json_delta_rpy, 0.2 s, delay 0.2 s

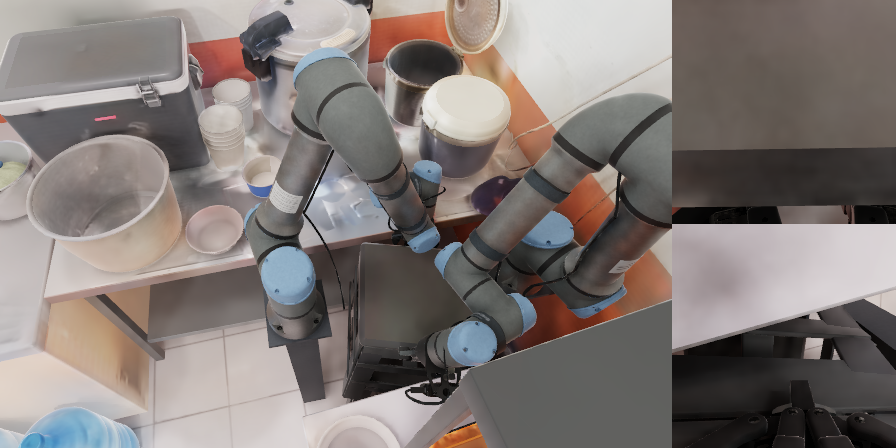R -174 40 18, 25 16 -95, 13 97 20, 0. L 125 -54 -64, -35 12 -93, 29 96 2, 40. Camera -468 275 1067, 56 -10 -82, -19 -98 -1

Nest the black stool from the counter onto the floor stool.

{"right": {"position": {"x": -0.2, "y": 0.6, "z": -2.5}, "rotation": {"roll": 0.4, "pitch": 0.0, "yaw": -0.2}}, "left": {"position": {"x": -0.1, "y": 0.1, "z": -3.0}, "rotation": {"roll": -0.6, "pitch": -0.5, "yaw": 0.2}}}
